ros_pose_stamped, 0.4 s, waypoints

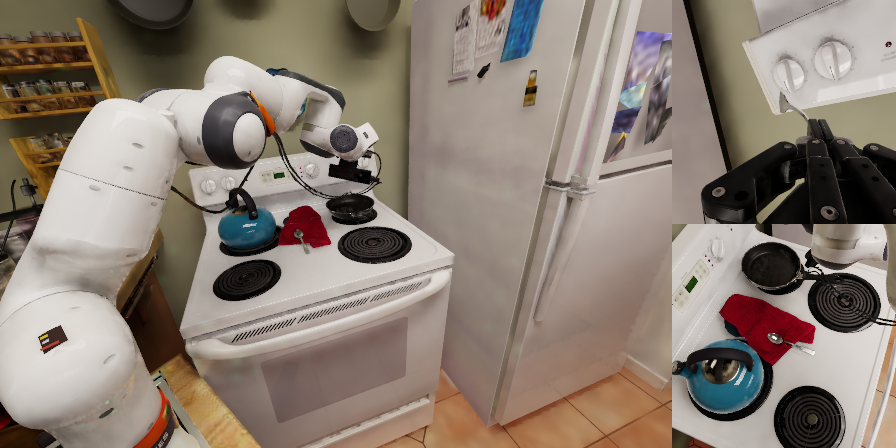R 880 186 256, 82 50 -29, -44 87 24, 3. Camera 39 -435 462, 67 60 -43, 64 -77 -9
pose: {position: {x: 0.8802, y: 0.1857, z: 0.2560}, orientation: {x: -0.117, y: 0.796, z: 0.231, w: 0.548}}
gripper: {position: 0.0030}

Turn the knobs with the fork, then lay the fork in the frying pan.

pose: {position: {x: 0.8817, y: 0.1971, z: 0.2633}, orientation: {x: -0.121, y: 0.792, z: 0.239, w: 0.549}}
gripper: {position: 0.0004}
